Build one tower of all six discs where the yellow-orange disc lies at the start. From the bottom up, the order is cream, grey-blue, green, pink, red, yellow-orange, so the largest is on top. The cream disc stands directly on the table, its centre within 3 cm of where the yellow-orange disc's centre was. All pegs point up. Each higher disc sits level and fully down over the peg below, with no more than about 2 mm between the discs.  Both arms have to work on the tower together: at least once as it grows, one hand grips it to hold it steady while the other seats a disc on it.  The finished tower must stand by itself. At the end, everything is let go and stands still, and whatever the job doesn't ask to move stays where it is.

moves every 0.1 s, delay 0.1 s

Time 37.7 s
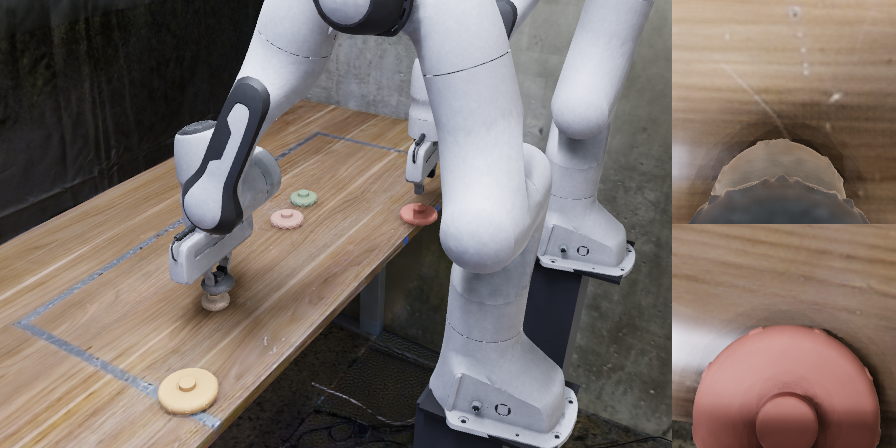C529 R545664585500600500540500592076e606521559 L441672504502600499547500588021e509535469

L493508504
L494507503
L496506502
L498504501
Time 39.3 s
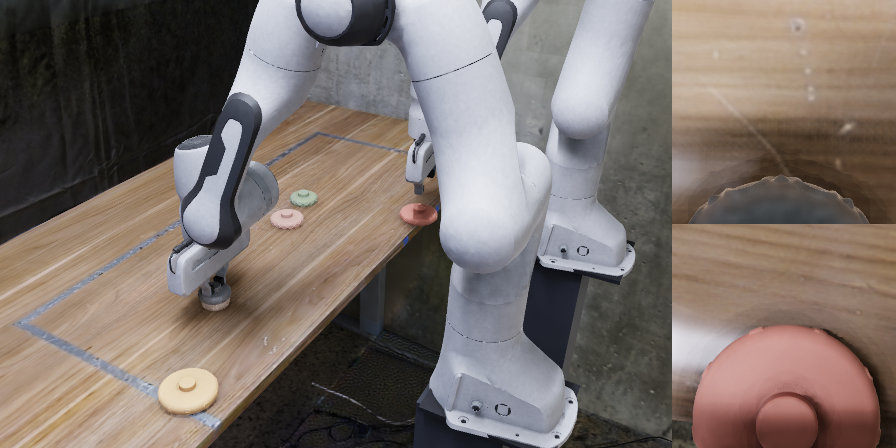C529 R545664585500600500540500592076e606521559 L439678505500600500547500588021e504539472

L500505500
L500504500
L500504500
L500504500
L500504500
L500504500
L500504500
L500504500
L501504500
L501504500
L501504500
L501504500
L501501500500500500540
L501498500500500500540
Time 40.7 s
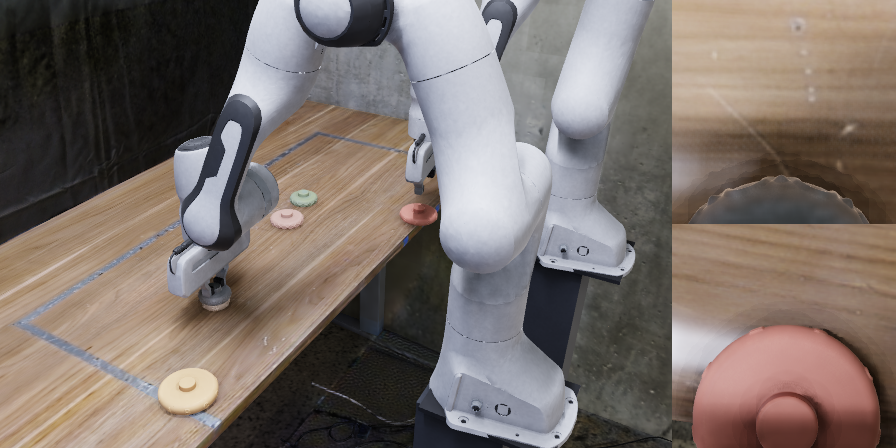C529 R545664585500600500540500592076e606521559 L439679505500600500547500588027e503540472

L502498499500500500540
L502498499500500500523
L501489499500500500509
L501480499
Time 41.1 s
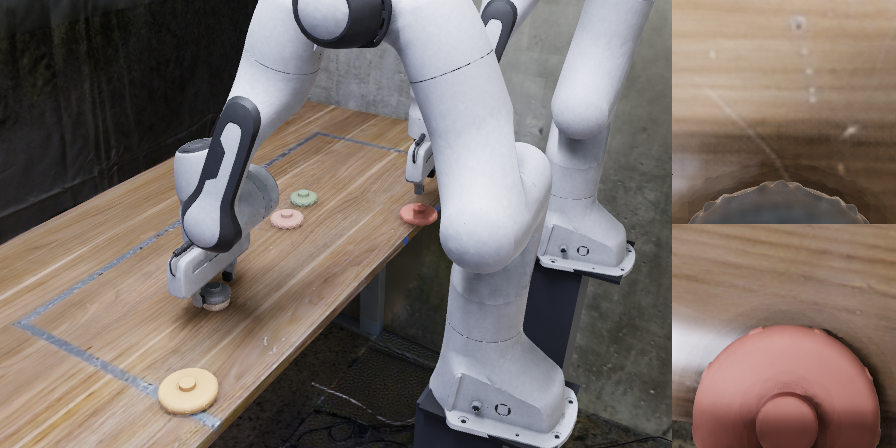C529 R545664585500600500540500592076e606521559 L439680505500600500547500588076e503540472

L502465503
L505453505
L513449515500501499500
L520450525499502498500
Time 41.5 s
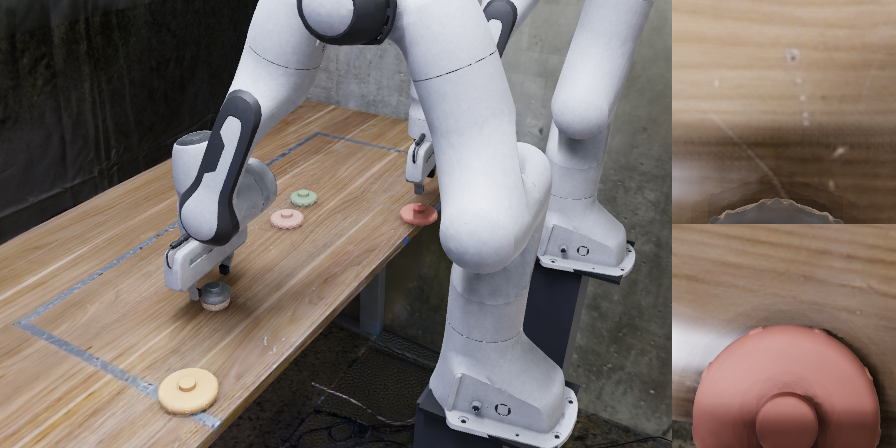C529 R545664585500600500540500592076e606521559 L437673507498600501548500588076e506538471

L527460533499504498500
L530470538498505498500
L531479539498506498500
L529485539497507498500
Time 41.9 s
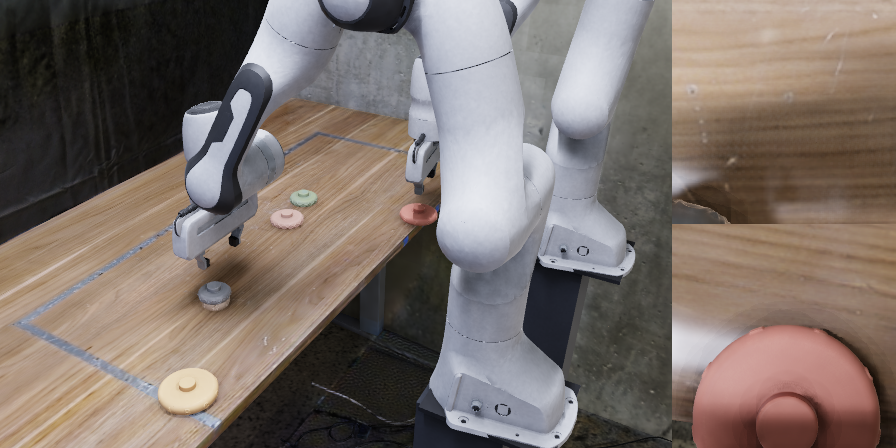C529 R545664585500600500540500592076e606521559 L442666518499600502553499585076e511534471

L527487538497508498500
L525488537497508499500
L523490538496509499500
L522492538496510499500
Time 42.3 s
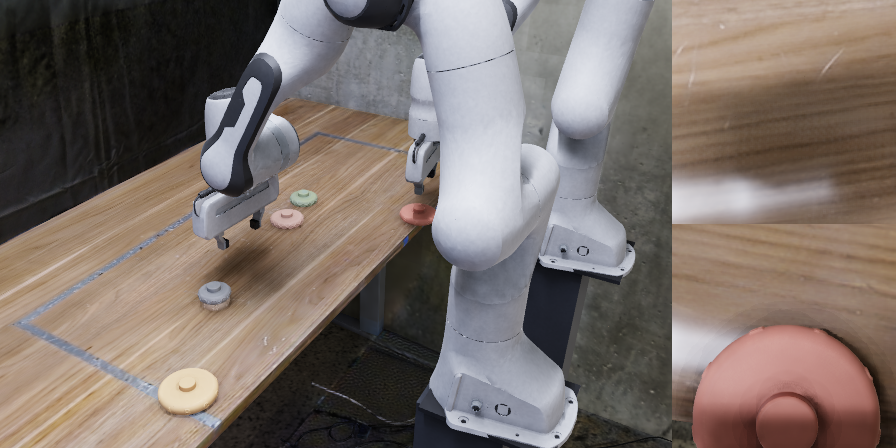C529 R545664585500600500540500592076e606521559 L450665532499600503561498579076e514534475

L521494539496510499500
L520495539496510500500
L520495539496510500500
L519495539496511500500
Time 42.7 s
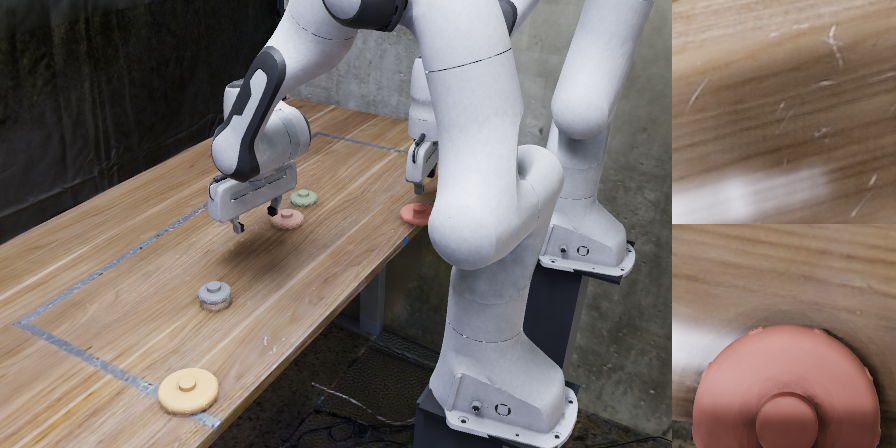C529 R545664585500600500540500592076e606521559 L457665546500600504571497570076e514536480

L519494539496511500500
L518494539496511500500
L518494539495511500500
L518494540495511500500
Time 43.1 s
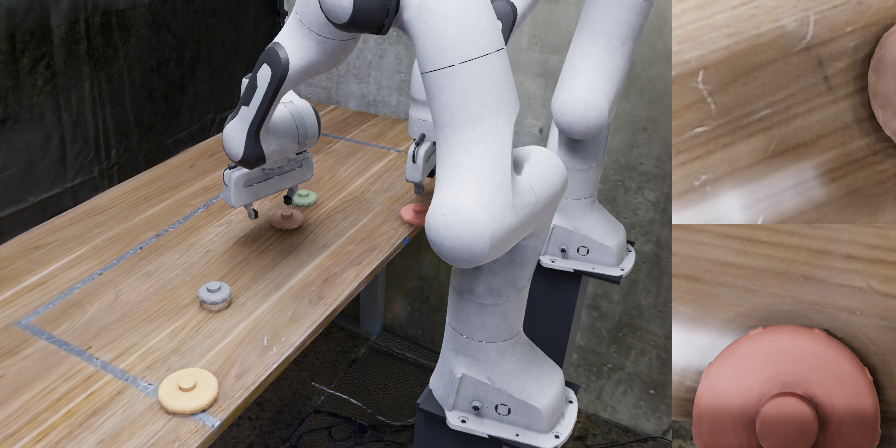C529 R545664585500600500540500592076e606521559 L463665560501600504579497561076e514539485

L518494540495511501500
L517494540496511501500
L517494540496510501500
L516494540496510501500
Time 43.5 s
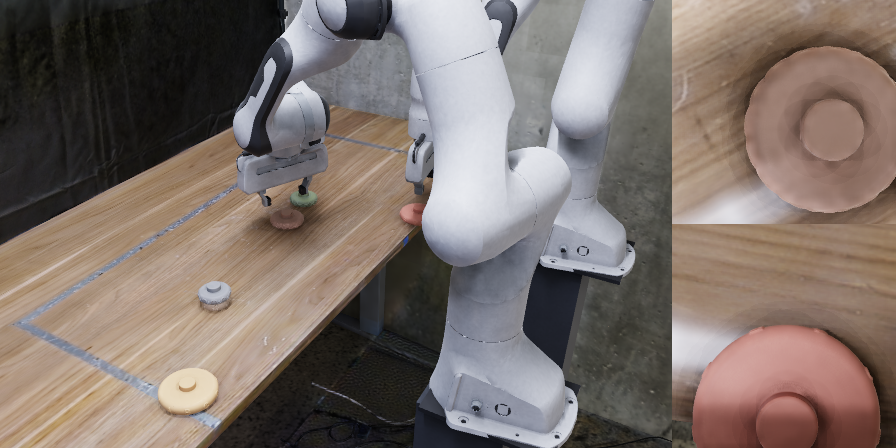C529 R545664585500600500540500592076e606521559 L470665573501600504586497552076e514542490

L516494540496509501500
L515494538496508501500
L510494528495506502500
L507493523495504502500
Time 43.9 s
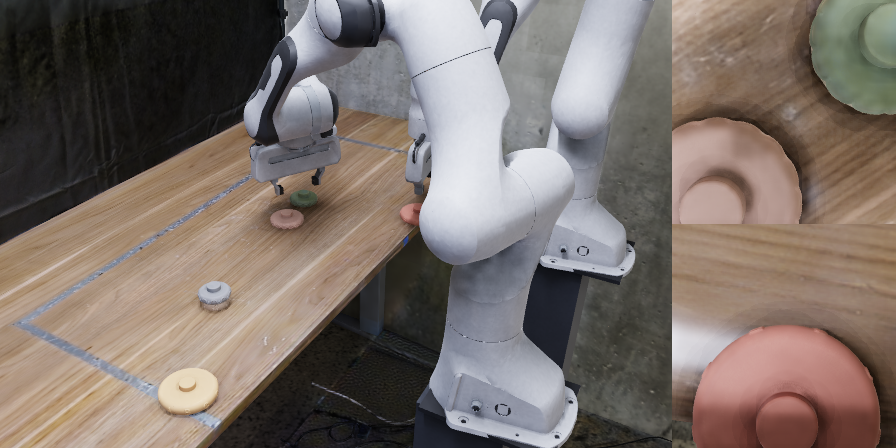C529 R545664585500600500540500592076e606521559 L476666585502600504590497544076e514546495

L505492519495502502500
L505491517496501502500
L505491515496500502500
L504491512496500502500
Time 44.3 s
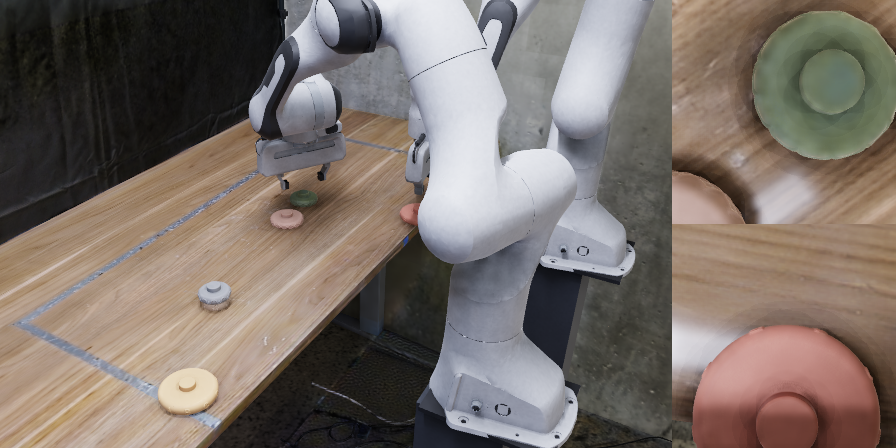C529 R545664585500600500540500592076e606521559 L478666592502600504591497542076e514549499

L504491509496499502500
L503490507496499502500
L503490506495499502500
L503490506495499502500
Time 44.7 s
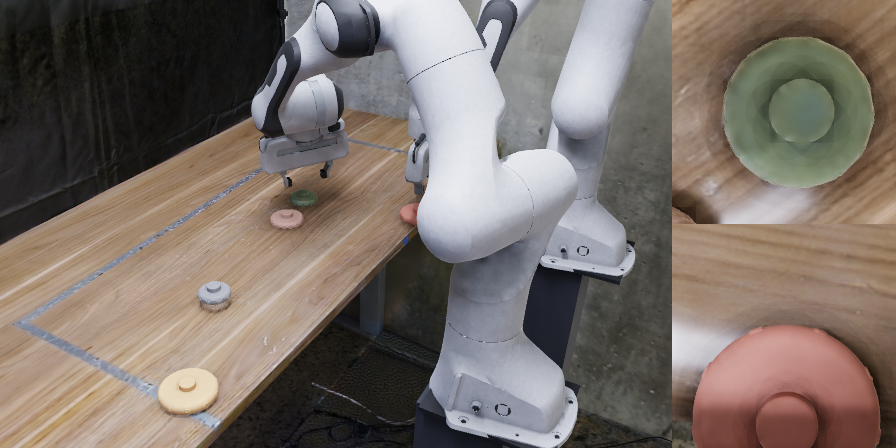C529 R545664585500600500540500592076e606521559 L479667595502600504591496541076e514551501

L504489507496499503500
L503489505496499503500
L502489502496499503500
L500489499496499503500
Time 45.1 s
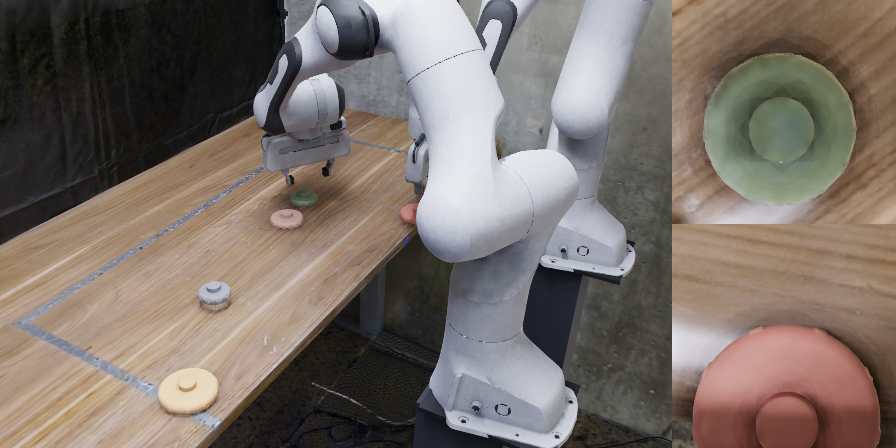C529 R545664585500600500540500592076e606521559 L480667597502600504591496541076e515552502

L499489497495498502500
L499489497495498502500
L499489497496498502500
L500490498497499502500
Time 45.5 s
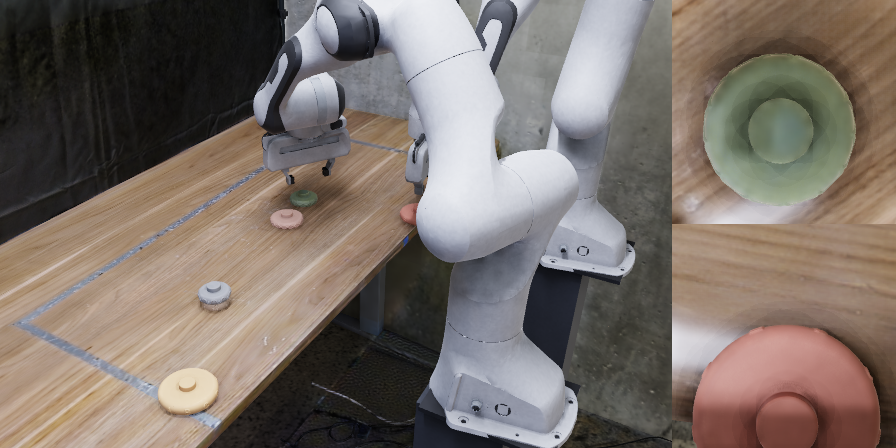C529 R545664585500600500540500592076e606521559 L480666597502600502591497542076e515552502

L501492497
L502494497
L502495497
L501497497
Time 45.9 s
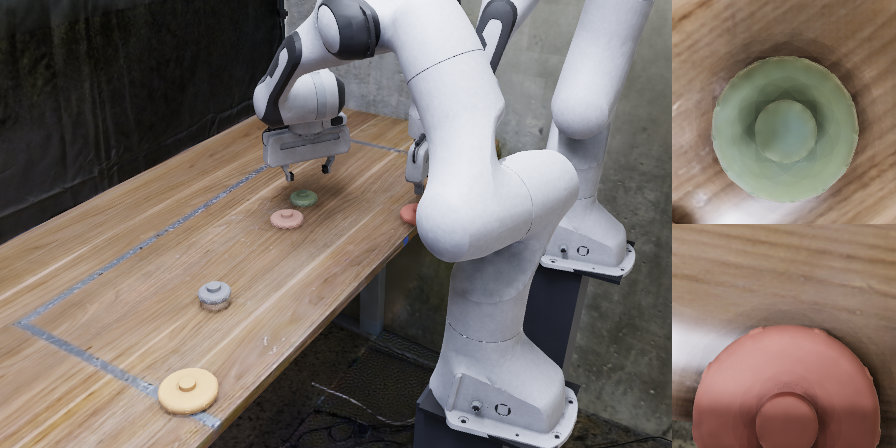C529 R545664585500600500540500592076e606521559 L480665597501600500591499542076e515552502

L501498497
L501500497
L501501497
L501501497
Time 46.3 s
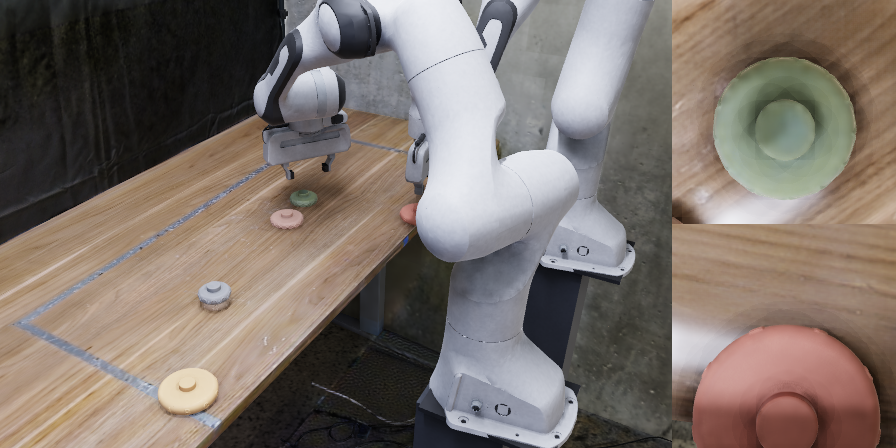C529 R545664585500600500540500592076e606521559 L480664597500600500591500542076e515552502

L500501498
hold
hold
hold
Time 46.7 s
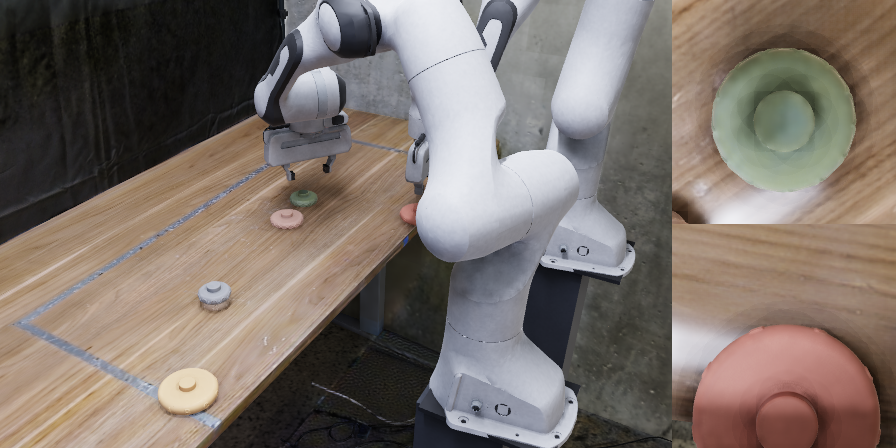C529 R545664585500600500540500592076e606521559 L480664597500600499591500542076e516551502

hold
L497505504500500501495
L496510508500500500495
L494519516501500500491
L492529523501500500491
L492527523501500500495
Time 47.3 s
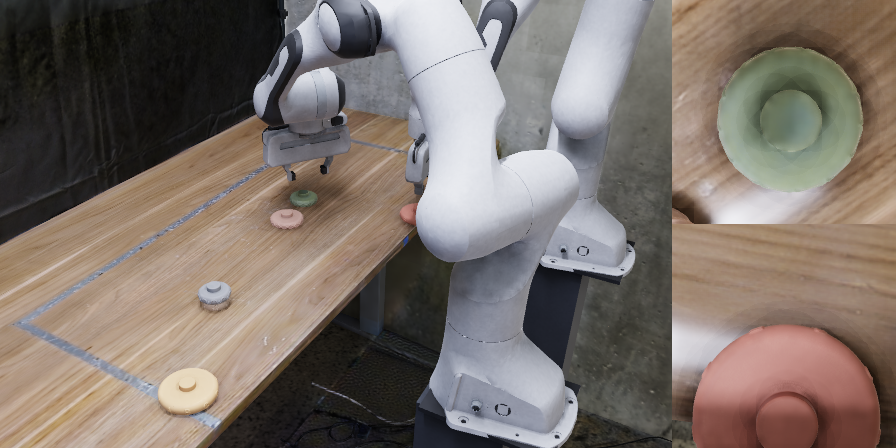C529 R545664585500600500540500592076e606521559 L480665597500600499591500542062e515552502

L491531526501500500491
L491530527501500501491
L490528527501500501491
L491526524501500501496
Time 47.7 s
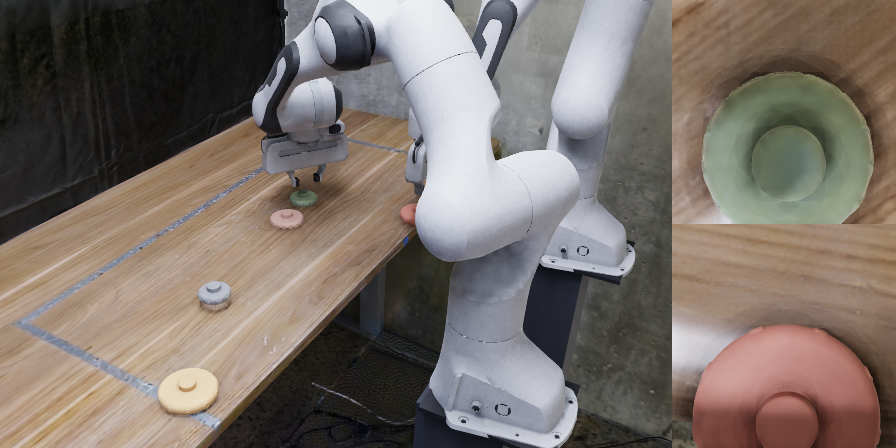C529 R545664585500600500540500592076e606521559 L478672601500600499591500542048e514559506

L492524521501500500492
L493522518501500500505
L494517515
L495516513
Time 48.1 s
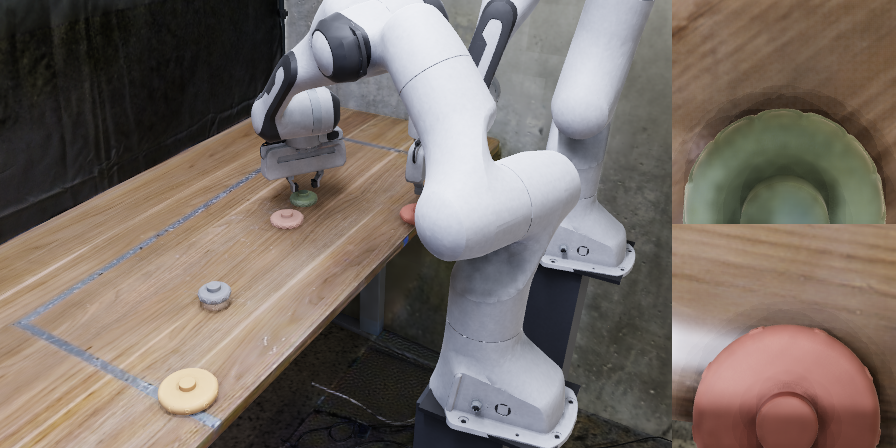C529 R545664585500600500540500592076e606521559 L477677604501600499591500542038e513563509

L496515512
L496514511
L497515510
L496516510
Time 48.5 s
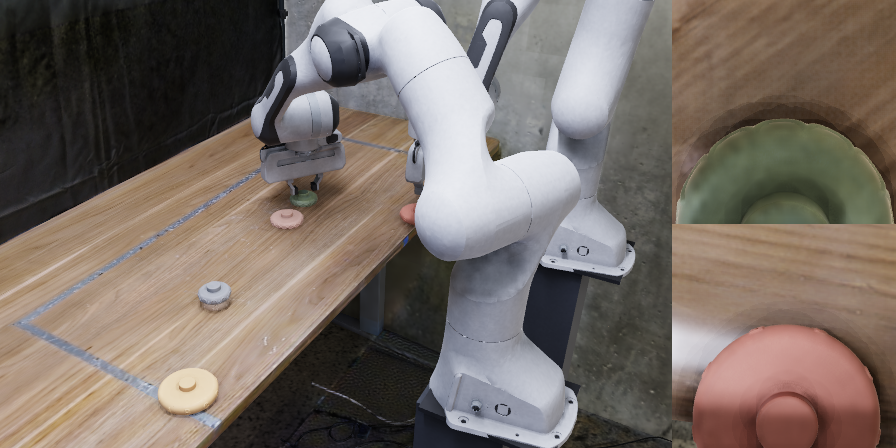C529 R545664585500600500540500592076e606521559 L477678604501600499591500542038e512565510

L496515510
L496513511
L496510511
L497509511
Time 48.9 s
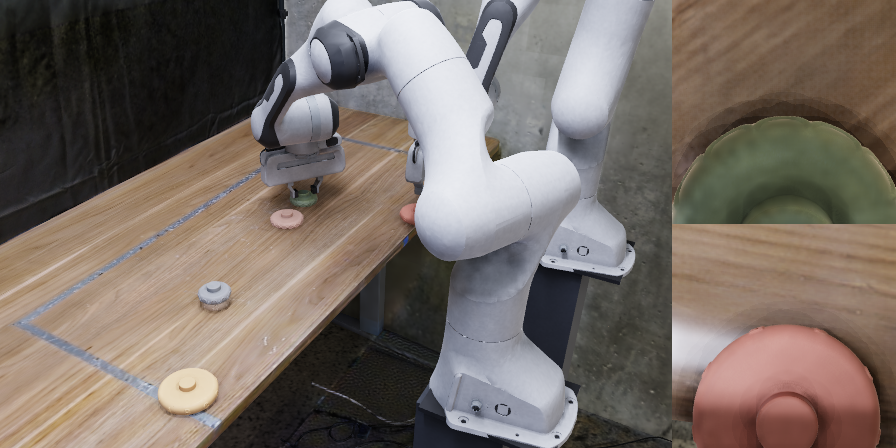C529 R545664585500600500540500592076e606521559 L477680604501600498591500542038e512566510

L497508511
L497508511
L497508509
L498507507
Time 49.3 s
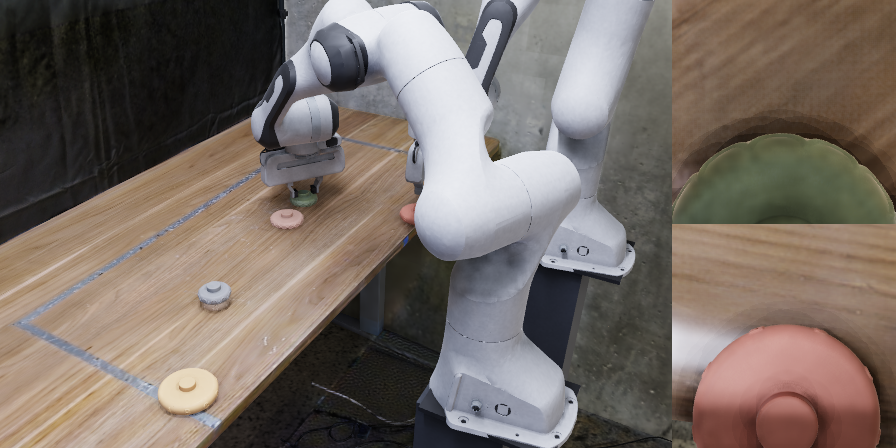C529 R545664585500600500540500592076e606521559 L477681606500600499591500542038e512567511

L498504504
L499501502
hold
hold
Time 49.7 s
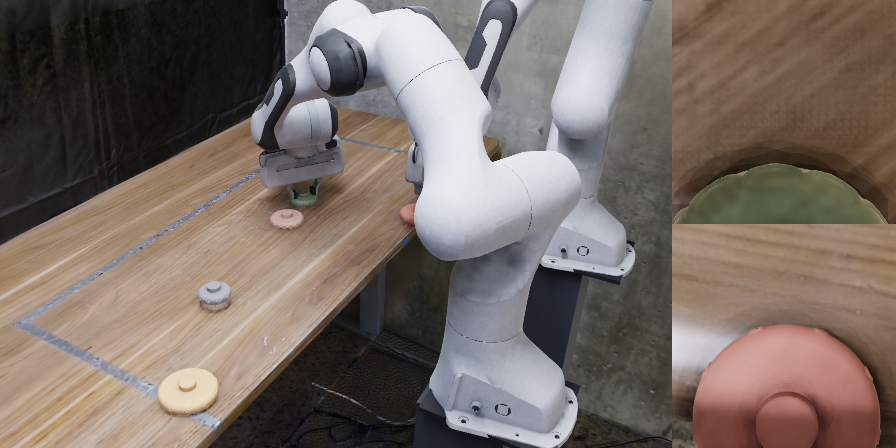C529 R545664585500600500540500592076e606521559 L476682607500600500591500542038e512569512

hold
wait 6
L500499498500500500495
L500499498500500500495
L500499498500500500491
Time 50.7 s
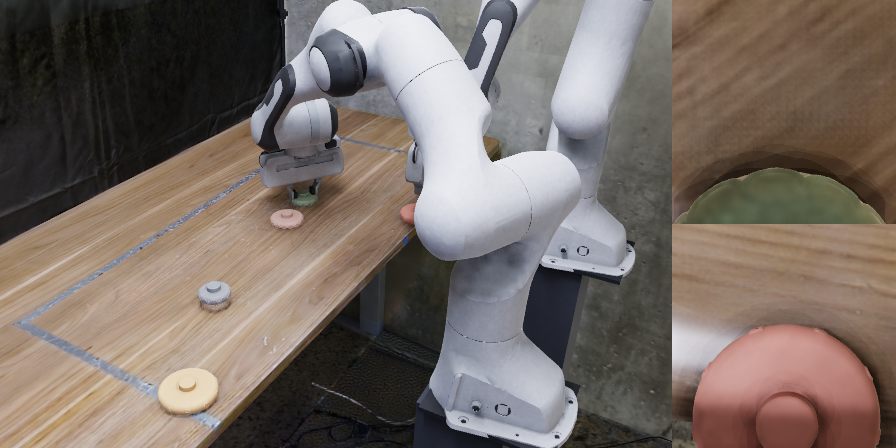C529 R545664585500600500540500592076e606521559 L476682607500600500591500542034e512569512

L501500498500500500491
L501500498500500500495
L501501497500500500491
L501501498500500500491
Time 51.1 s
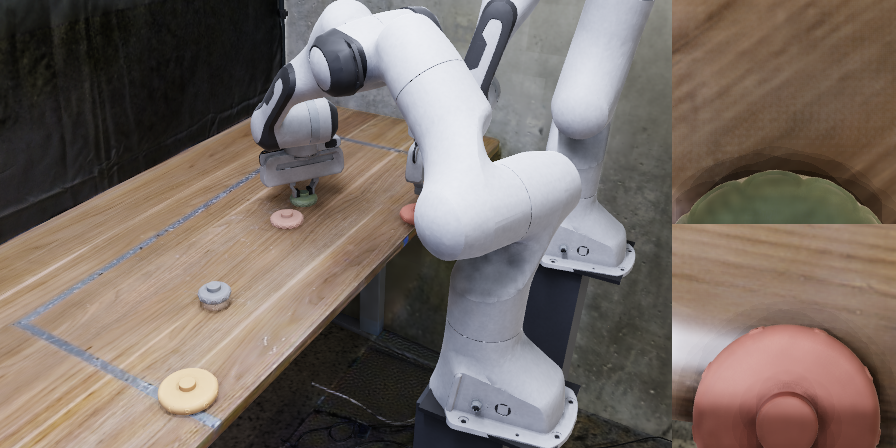C529 R545664585500600500540500592076e606521559 L476682607500600500591500542021e512569512

L501501498500500500491
L501501498500500500495
L501501498500500500495
L501493498499500500495
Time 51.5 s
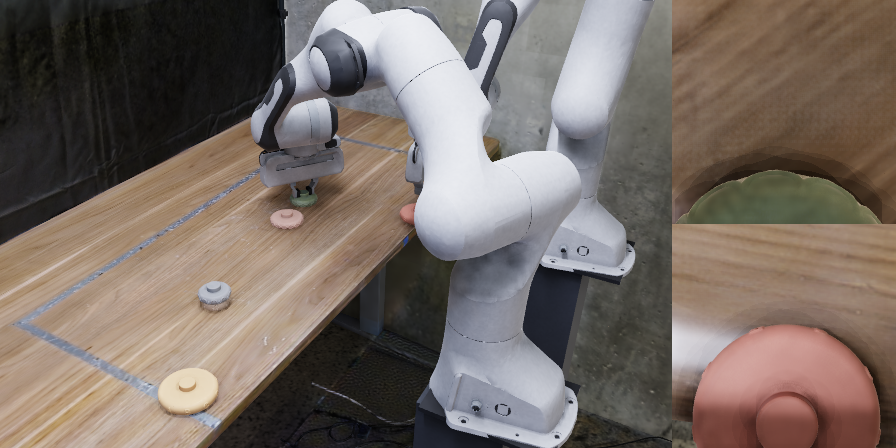C529 R545664585500600500540500592076e606521559 L476682607500600500591500542021e512569512

L501486498499500500506
L500472496
L500458495
L497448488
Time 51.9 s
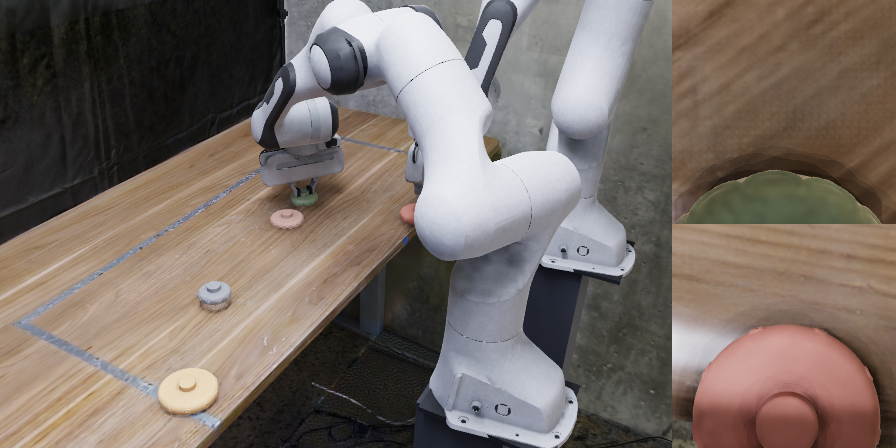C529 R545664585500600500540500592076e606521559 L476680607500600501591500542021e512567511

L496443480
L494448468498498498500
L494456460498496498500
L495466453499494497500
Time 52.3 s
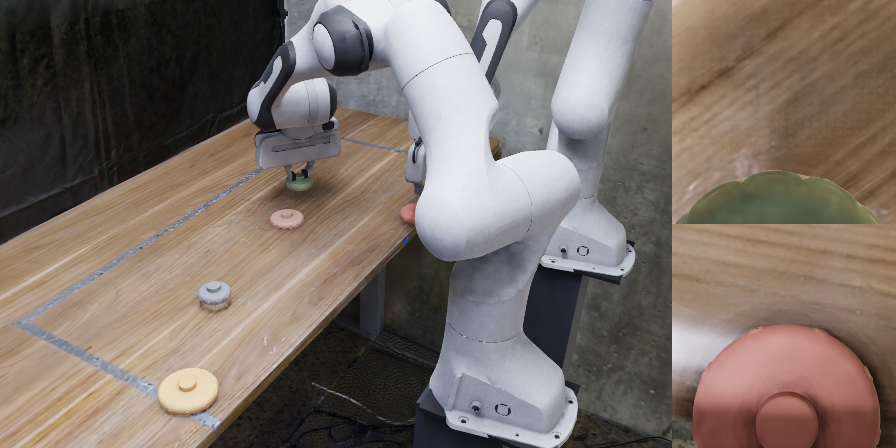C529 R545664585500600500540500592076e606521559 L473667601497600501590502543021e513557505

L496473450499493496500
L496480450500492497500
L495484451501491498500
L495487452502491498500
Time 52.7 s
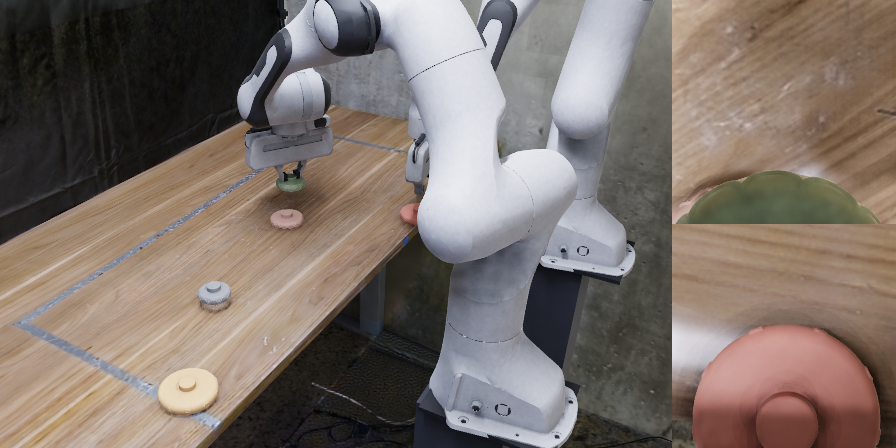C529 R545664585500600500540500592076e606521559 L469663587498600498587502550021e514549497

L494488452502490498500
L494488453502489498500
L493488453502489499500
L493488454502488499500
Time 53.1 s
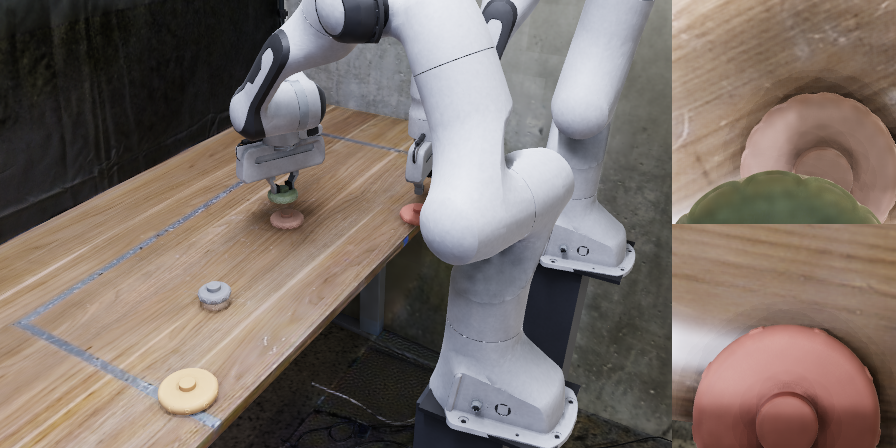C529 R545664585500600500540500592076e606521559 L466663572499600498581502558021e515543491

L493488454502488499500
L493488455502488499500
L492489455502488499500
L492489456502488500500
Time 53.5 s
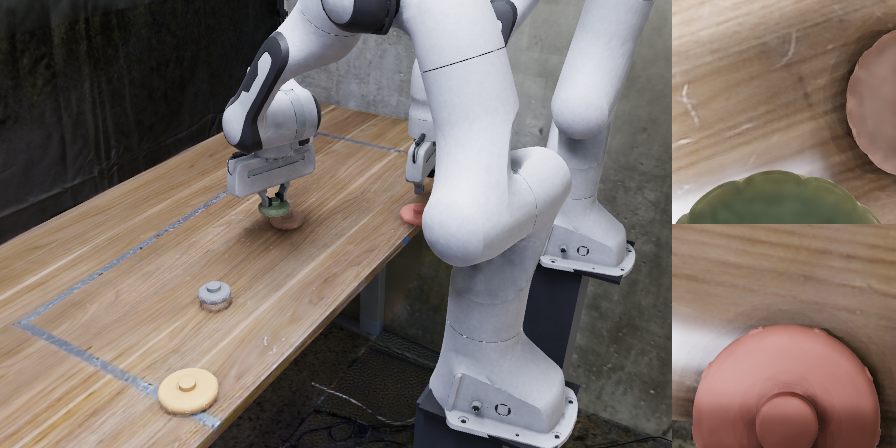C529 R545664585500600500540500592076e606521559 L462663557500600498574502567021e516538484

L492489456502488500500
L492489457502488500500
L491489457502488499500
L491489457502488499500
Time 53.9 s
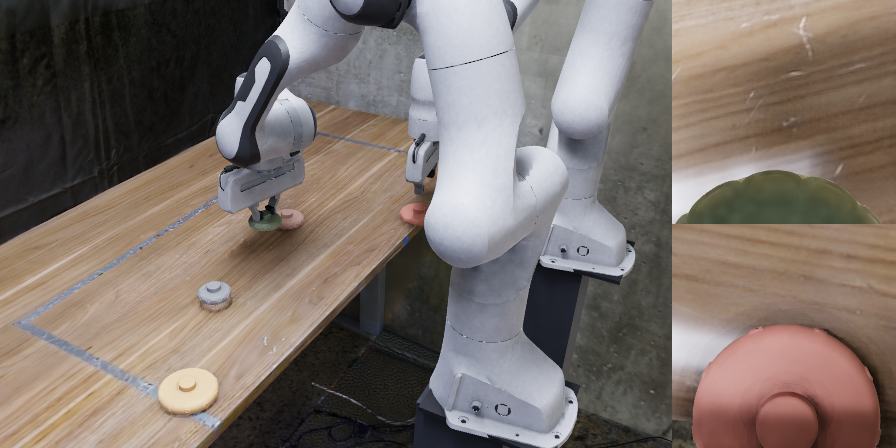C529 R545664585500600500540500592076e606521559 L458663543500600498565502576021e517534479

L490490457503488500500
L490490458503489500500
L490491458502490500500
L490490458502491500500
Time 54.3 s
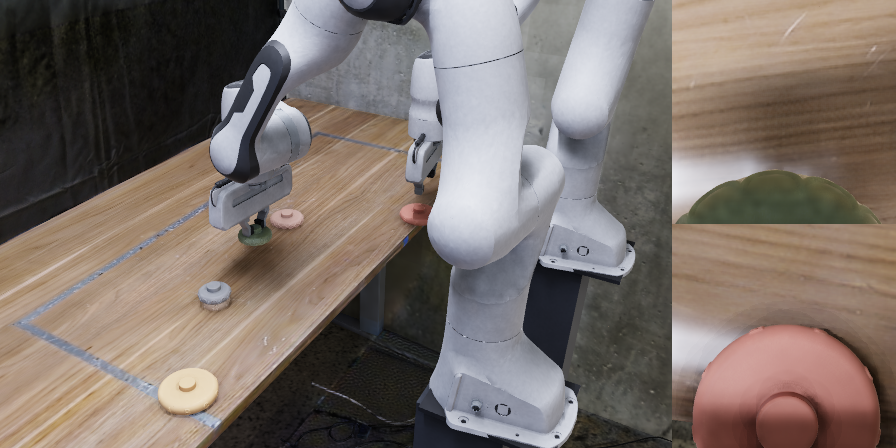C529 R545664585500600500540500592076e606521559 L455663529500600498556502583021e518532474

L489490458502492500500
L489491458503493500500
L489491461503494500500
L492491472503496500500
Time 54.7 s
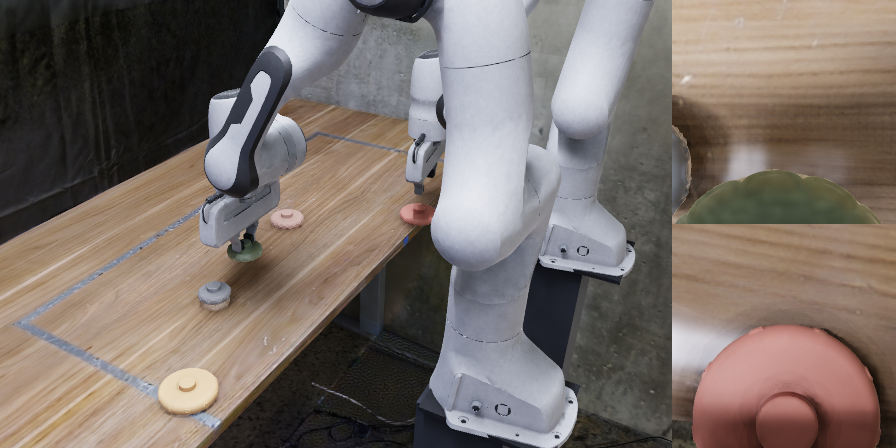C529 R545664585500600500540500592076e606521559 L452663516500600498549502587021e519530469

L493491478
L493491482
L493492484
L493492486
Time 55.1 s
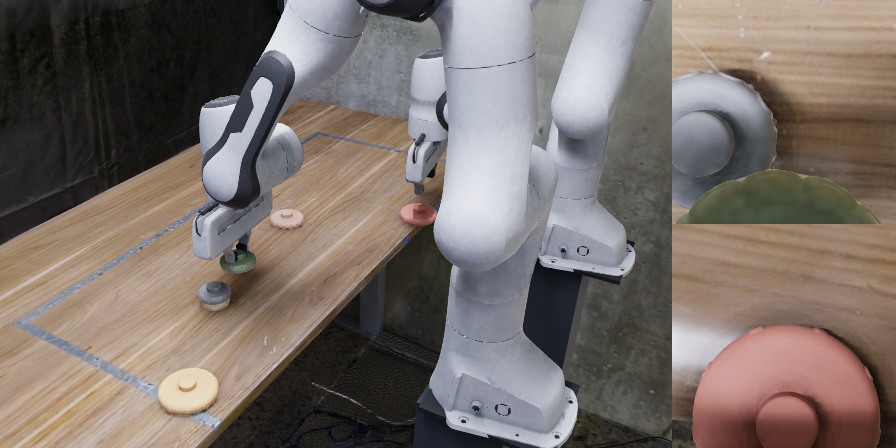C529 R545664585500600500540500592076e606521559 L450662507500600498545502589021e520529466

L493492489
L494492492
L494492493
L494492493
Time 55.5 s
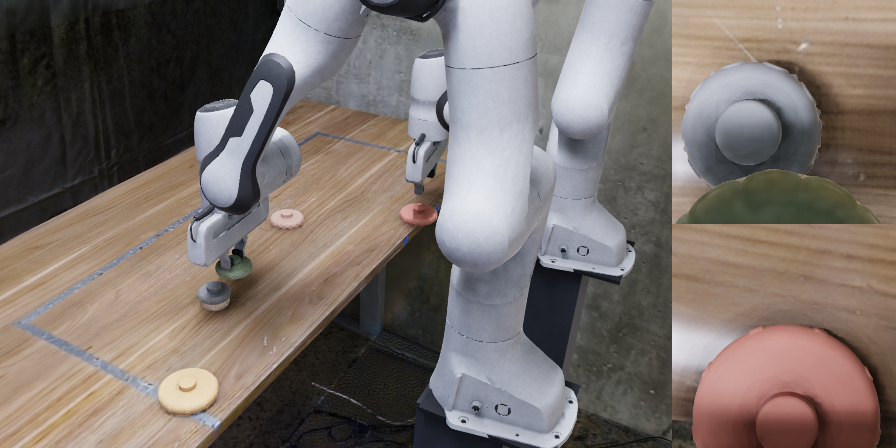C529 R545664585500600500540500592076e606521559 L449662503500600498545502589021e520529465

L494492493
L494493493
L495493496
L496493499
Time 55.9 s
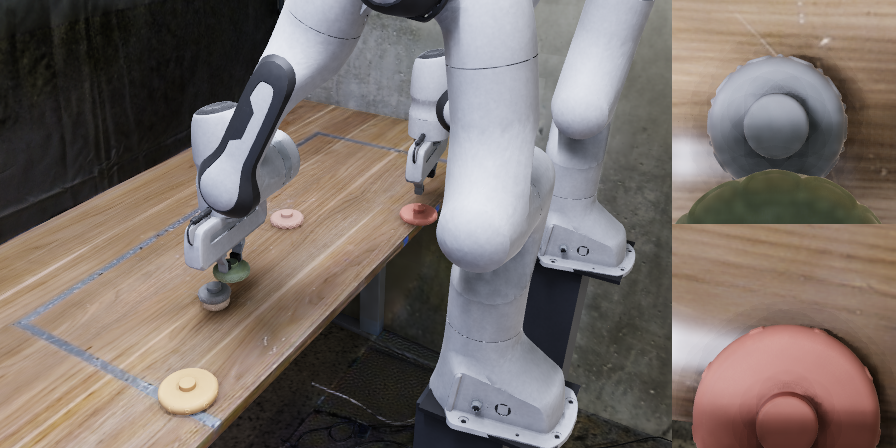C529 R545664585500600500540500592076e606521559 L448662500500600498545502589021e520528464

L496492501
L496492502
L497493502
L498495502
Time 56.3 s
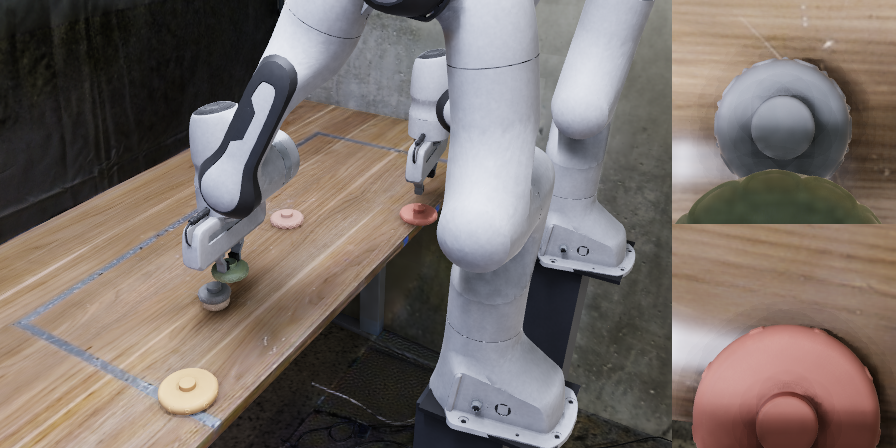C529 R545664585500600500540500592076e606521559 L447661500500600500546500589021e520528464

L499498502
hold
hold
hold
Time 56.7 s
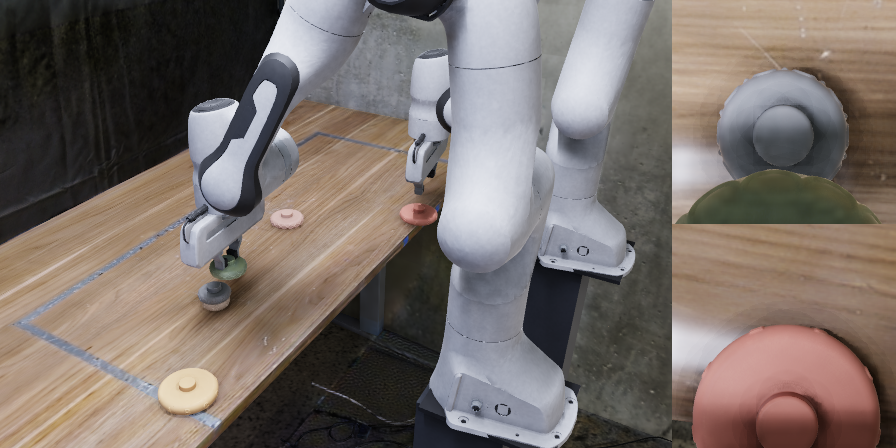C529 R545664585500600500540500592076e606521559 L447660500499600500546500589021e521528463

hold
hold
hold
hold
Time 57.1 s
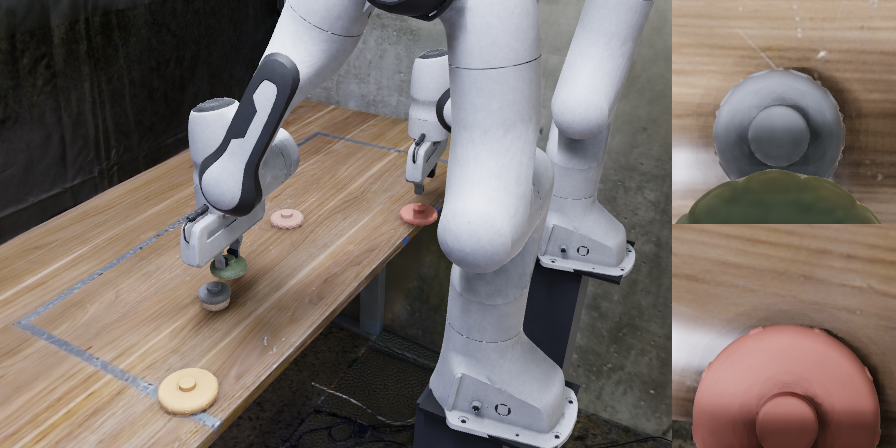C529 R545664585500600500540500592076e606521559 L447660501499600501546500589021e521528463

L496505502
L491510504
L483518508
L477524511
L478524511
L478524511
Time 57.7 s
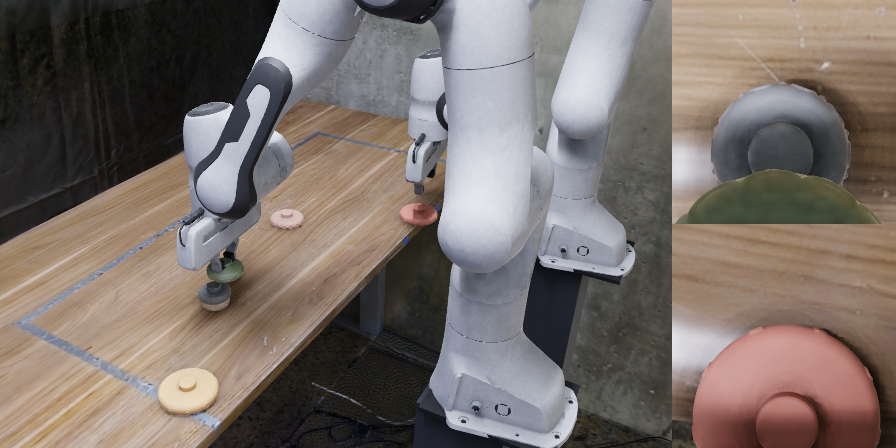C529 R545664585500600500540500592076e606521559 L444664502501600500546500589021e517530465

L479522511
L482517509
L486512507
L490508505
